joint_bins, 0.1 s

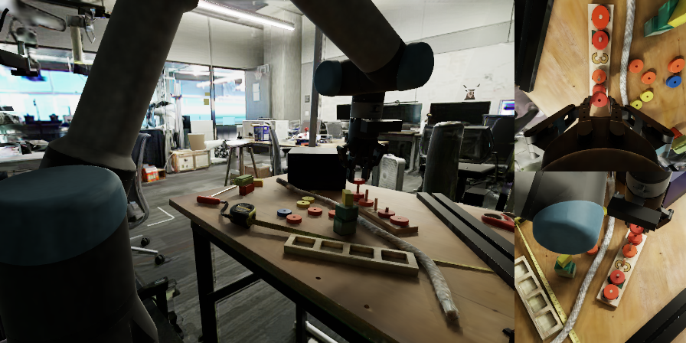R joints -189 -66 94 -120 -84 108, 648 54 84, 5 10 -99, -89 46 0, 33. Camera -1 -319 250, 61 76 -21, 78 -63 -2

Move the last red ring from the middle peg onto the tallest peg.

128 128 128 128 128 128 1
